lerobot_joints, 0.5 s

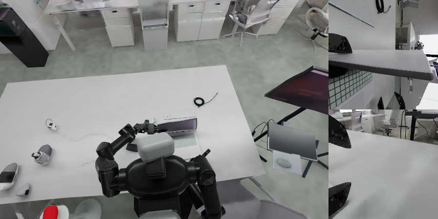R joints 44 -10 25 -133 -106 -78 -3, 193 -385 83, 51 -67 -54, -32 43 -84, 69. L joints -40 28 -71 -66 37 -15 -47, 414 -83 96, -3 -96 -27, -100 3 1, 5. Camera -107 -37 1415, 48 -3 -88, -9 -100 -2
{"right_j1.pos": 43.7, "right_j2.pos": -10.4, "right_j3.pos": 25.5, "right_j4.pos": -132.7, "right_j5.pos": -106.1, "right_j6.pos": -77.7, "right_j7.pos": -3.0, "right_grip.pos": 75, "left_j1.pos": -40.3, "left_j2.pos": 28.2, "left_j3.pos": -71.4, "left_j4.pos": -65.8, "left_j5.pos": 36.7, "left_j6.pos": -15.1, "left_j7.pos": -46.7, "left_grip.pos": 6}

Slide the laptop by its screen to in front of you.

{"right_j1.pos": 43.7, "right_j2.pos": -10.4, "right_j3.pos": 25.5, "right_j4.pos": -132.7, "right_j5.pos": -106.1, "right_j6.pos": -77.7, "right_j7.pos": -3.0, "right_grip.pos": 74, "left_j1.pos": -42.2, "left_j2.pos": 27.2, "left_j3.pos": -70.4, "left_j4.pos": -58.9, "left_j5.pos": 39.8, "left_j6.pos": -16.1, "left_j7.pos": -55.8, "left_grip.pos": 0}
